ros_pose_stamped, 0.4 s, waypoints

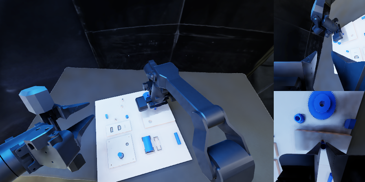R 440 -73 50, 4 2 -100, 37 -93 0, 9. L 286 122 303, 79 -47 -39, -53 -21 -82, 33. Camera 173 -18 561, 57 7 -82, 6 -100 -4
right_pose: {position: {x: 0.4401, y: -0.0732, z: 0.0498}, orientation: {x: -0.982, y: -0.186, z: -0.019, w: 0.005}}
right_gripper: {position: 0.0091}
left_pose: {position: {x: 0.2863, y: 0.1224, z: 0.3026}, orientation: {x: -0.568, y: 0.611, z: -0.529, w: 0.153}}
left_gripper: {position: 0.0326}

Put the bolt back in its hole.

right_pose: {position: {x: 0.4411, y: -0.0724, z: 0.0454}, orientation: {x: -0.982, y: -0.186, z: -0.032, w: 0.008}}
right_gripper: {position: 0.0000}
left_pose: {position: {x: 0.2863, y: 0.1223, z: 0.3028}, orientation: {x: -0.568, y: 0.611, z: -0.530, w: 0.153}}
left_gripper: {position: 0.0342}
